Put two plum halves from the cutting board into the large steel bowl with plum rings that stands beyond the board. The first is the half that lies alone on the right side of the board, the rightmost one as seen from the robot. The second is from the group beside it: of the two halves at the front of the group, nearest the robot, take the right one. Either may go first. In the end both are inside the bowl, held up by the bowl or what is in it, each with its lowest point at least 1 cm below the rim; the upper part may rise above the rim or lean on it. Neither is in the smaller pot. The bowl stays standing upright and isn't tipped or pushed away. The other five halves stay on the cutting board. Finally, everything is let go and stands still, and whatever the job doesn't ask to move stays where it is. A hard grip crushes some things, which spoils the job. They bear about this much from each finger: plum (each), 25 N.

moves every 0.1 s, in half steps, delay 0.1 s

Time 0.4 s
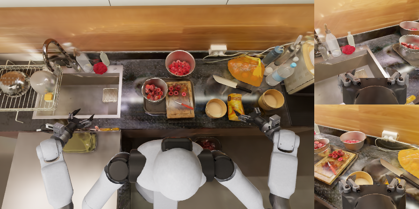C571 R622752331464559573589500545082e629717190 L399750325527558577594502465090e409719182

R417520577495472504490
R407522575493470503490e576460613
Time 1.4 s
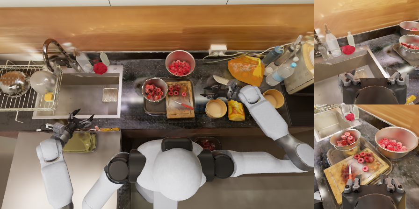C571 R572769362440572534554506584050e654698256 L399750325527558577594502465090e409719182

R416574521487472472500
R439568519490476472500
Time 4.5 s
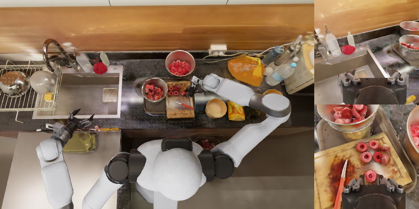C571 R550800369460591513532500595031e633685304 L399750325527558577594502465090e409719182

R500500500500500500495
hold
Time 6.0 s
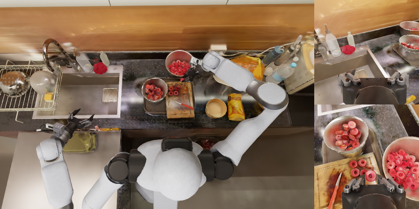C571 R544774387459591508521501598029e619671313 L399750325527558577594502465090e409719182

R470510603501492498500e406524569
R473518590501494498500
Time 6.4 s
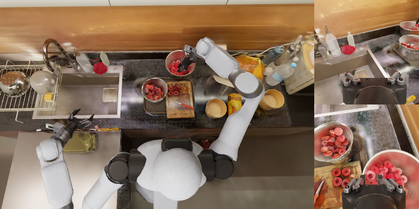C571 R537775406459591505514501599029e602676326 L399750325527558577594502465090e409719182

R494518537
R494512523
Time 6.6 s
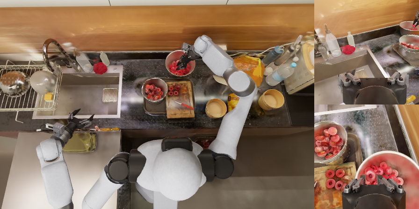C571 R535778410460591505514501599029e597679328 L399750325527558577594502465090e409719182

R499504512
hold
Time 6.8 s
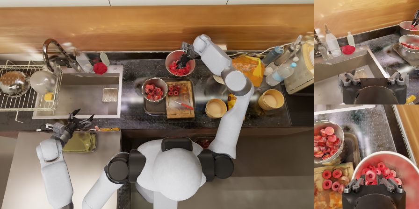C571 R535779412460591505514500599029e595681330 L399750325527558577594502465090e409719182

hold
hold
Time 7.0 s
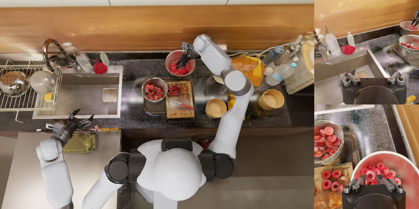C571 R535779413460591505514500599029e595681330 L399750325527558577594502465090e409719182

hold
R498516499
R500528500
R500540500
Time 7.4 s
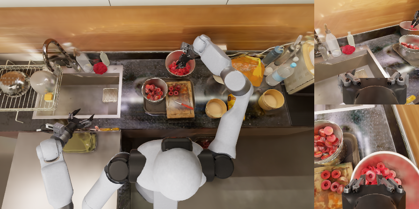C571 R535781413460591505514500599029e595682330 L399750325527558577594502465090e409719182

R501544503
R502536501
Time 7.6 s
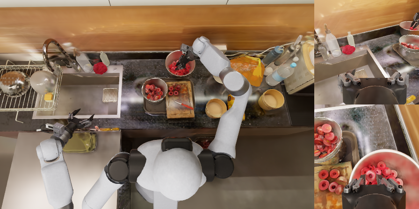C571 R535785413460591505514500599029e594684331 L399750325527558577594502465090e409719182

R504522501
R503508502500500500519
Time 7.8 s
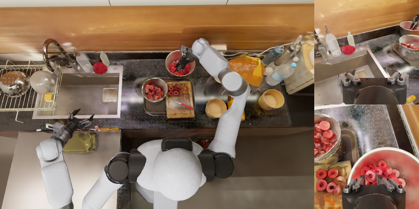C571 R535788413460591505514501599029e594686331 L399750325527558577594502465090e409719182

R502504501500500500519
R502502501500500500514
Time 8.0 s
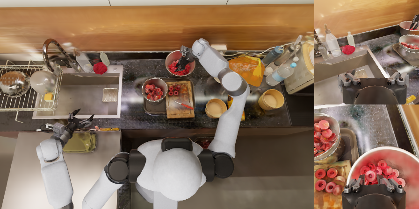C571 R535788413459591505514501599039e594687331 L399750325527558577594502465090e409719182

hold
hold
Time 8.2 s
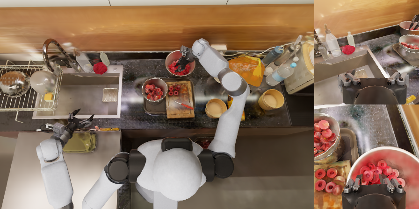C571 R535788413459591505514500599047e594687331 L399750325527558577594502465090e409719182

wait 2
R501488498
R502474497
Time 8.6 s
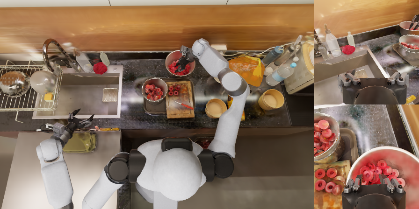C571 R535788413459591505514501599047e594686331 L399750325527558577594502465090e409719182

R504444479501490498500
R509424461501478498500
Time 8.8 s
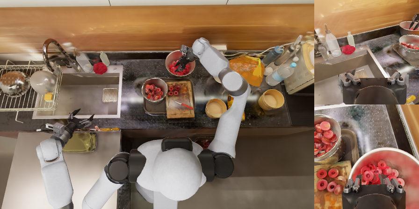C571 R535785412460591504512501599047e594684330 L399750325527558577594502465090e409719182

R511436440501464498500
R513460427502456497500
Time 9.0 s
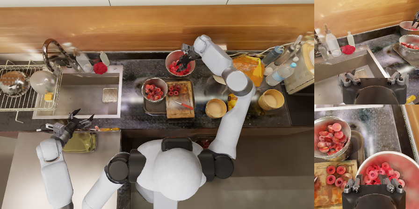C571 R536777407460592501502500600047e597679328 L399750325527558577594502465090e409719182

R513488420501454496500
R510498420501454496500
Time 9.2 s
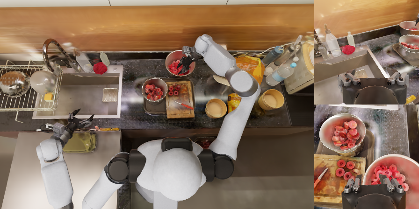C571 R538774400462592495485499599047e599675326 L399750325527558577594502465090e409719182

R509514422501454496500
R507522425501454496500
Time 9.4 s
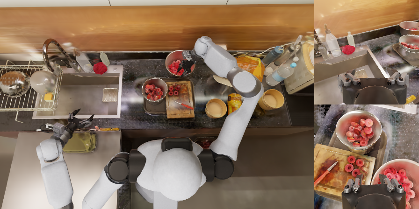C571 R539775392465593489468499595047e600672325 L399750325527558577594502465090e409719182

R505534428498458496500
R503538435499464497500
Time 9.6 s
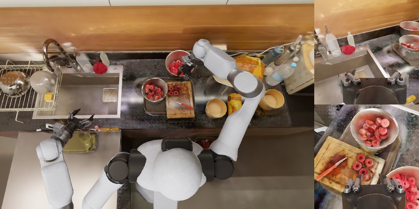C571 R540777385469594484453499588047e601672324 L399750325527558577594502465090e409719182

R502544446499474497500
R500544454498482499500
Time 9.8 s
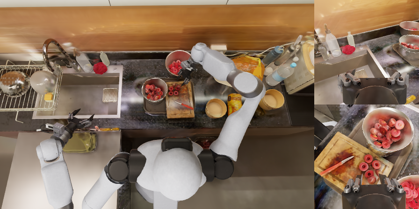C571 R540782379472594481443500582047e601672324 L399750325527558577594502465090e409719182

R500532468498492499500
R499522480
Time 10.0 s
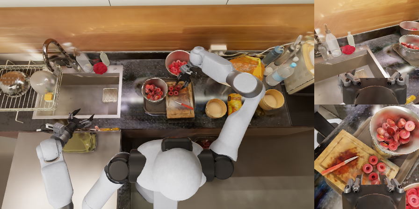C571 R540786375473594479438500579047e601672324 L399750325527558577594502465090e409719182

R500510493
R501504496
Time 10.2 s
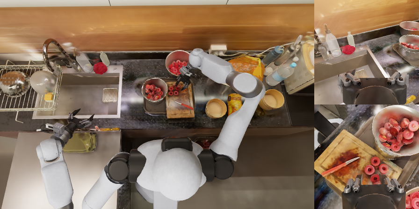C571 R540787374474594479438501579047e602673325 L399750325527558577594502465090e409719182

hold
hold
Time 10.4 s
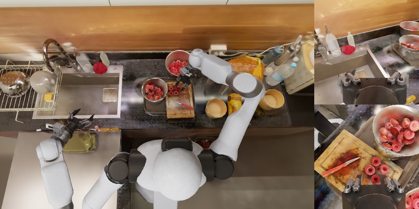C571 R540788374474594478438501579047e602673325 L399750325527558577594502465090e409719182

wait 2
R497510498
R493520496
R489540488
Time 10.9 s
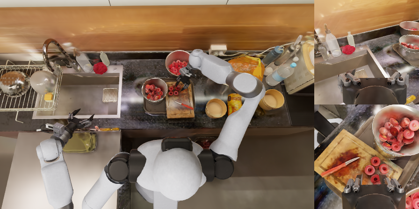C571 R539789374473594479439500579047e602673325 L399750325527558577594502465090e409719182

R484552484
R485550483
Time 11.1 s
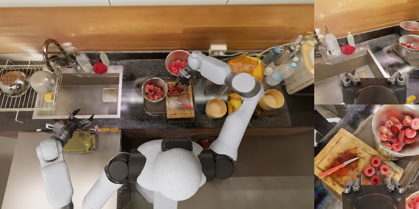C571 R538793373473594479439500579047e601675326 L399750325527558577594502465090e409719182

R488540485
R491526492
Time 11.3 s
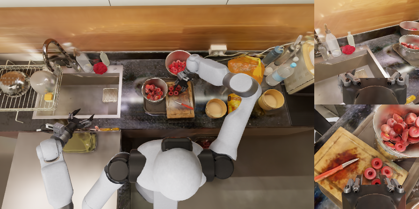C571 R537798372473594479439500579047e600677327 L399750325527558577594502465090e409719182

R494516494
R497508498500500500495
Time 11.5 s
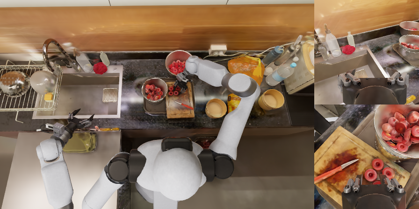C571 R536800371473594479438501579047e600678327 L399750325527558577594502465090e409719182

R500502500500500500495
R500500500500500500490
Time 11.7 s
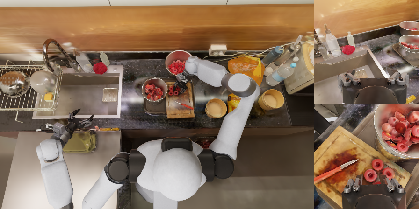C571 R536800371473594479439500579045e599679327 L399750325527558577594502465090e409719182

R499500497500500500490
R499500497500500500490
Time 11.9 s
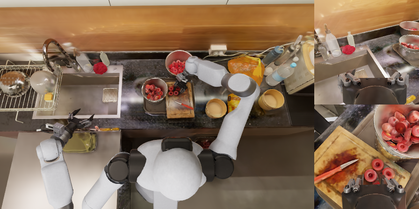C571 R536800371473594479439500579039e599679327 L399750325527558577594502465090e409719182

R500500500500500500490
R501500503500500500493
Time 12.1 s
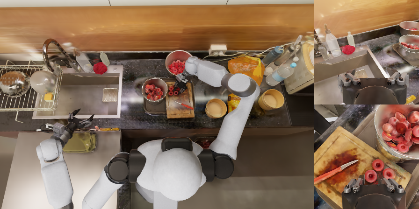C571 R536800370473594479438501579033e599679327 L399750325527558577594502465090e409719182

R501500503500500500494
R500500500500500500495
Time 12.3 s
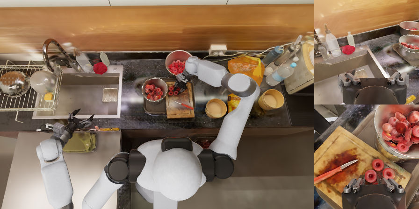C571 R536800371473594479438501579032e599679327 L399750325527558577594502465090e409719182

R498500499500500500495
R498500499500500500505
R500488500
R502476501
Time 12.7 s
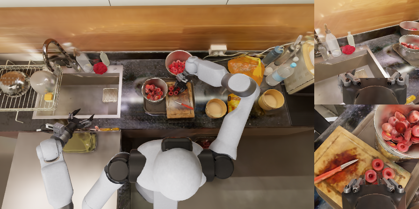C571 R536800371474594479438501579032e600678327 L399750325527558577594502465090e409719182

R507446512501506503500
R508422520501512503500
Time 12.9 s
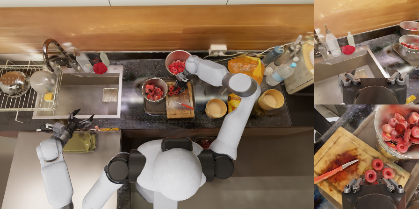C571 R537797371473594478439501579032e600677326 L399750325527558577594502465090e409719182

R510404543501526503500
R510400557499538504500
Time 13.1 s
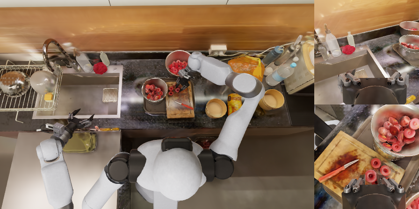C571 R538789373472594480444501583031e602673324 L399750325527558577594502465090e409719182

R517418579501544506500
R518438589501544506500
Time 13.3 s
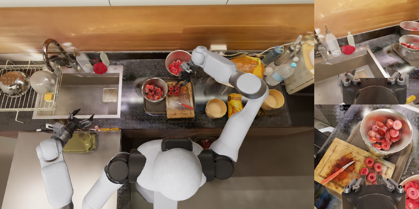C571 R539779379467593484457501590027e604671322 L399750325527558577594502465090e409719182

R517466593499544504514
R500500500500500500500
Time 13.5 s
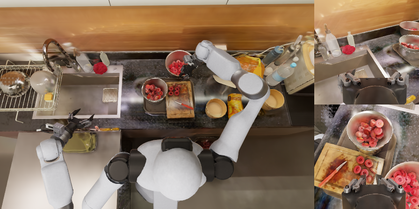C571 R541774388464592489472500596029e605670322 L399750325527558577594502465090e409719182

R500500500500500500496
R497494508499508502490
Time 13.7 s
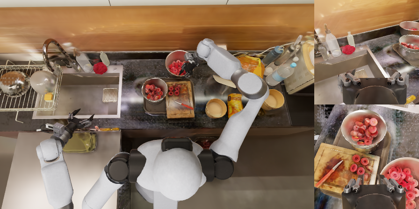C571 R541774389464593489473500596037e604671322 L399750325527558577594502465090e409719182

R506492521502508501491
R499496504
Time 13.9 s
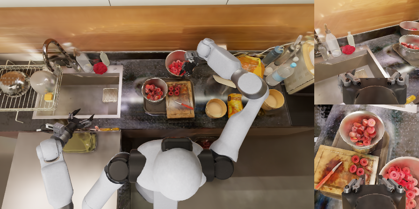C571 R541774390463592490476500597029e604671322 L399750325527558577594502465090e409719182

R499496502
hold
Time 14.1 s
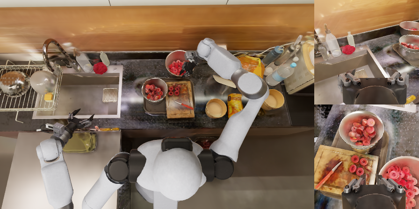C571 R541774390463592491476500597028e604671322 L399750325527558577594502465090e409719182

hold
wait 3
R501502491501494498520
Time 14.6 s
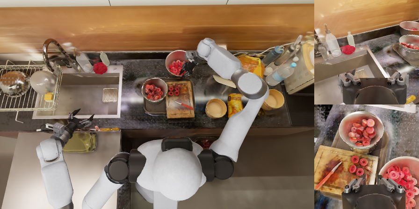C571 R541773390463592491476500597028e604671322 L399750325527558577594502465090e409719182

R501504481503490499520
R503508471506478499514
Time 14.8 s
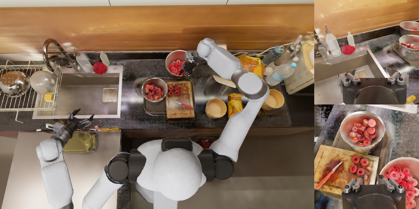C571 R541773389463592490474500597038e605670322 L399750325527558577594502465090e409719182

R507514461508468496500
R503518459511460495500
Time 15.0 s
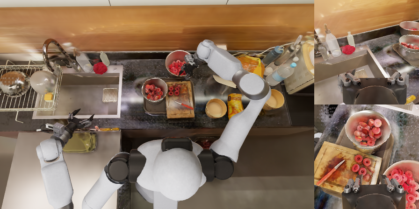C571 R541774386465593490465497594047e606669321 L399750325527558577594502465090e409719182

R501520460512454496500
R500524461511454495500
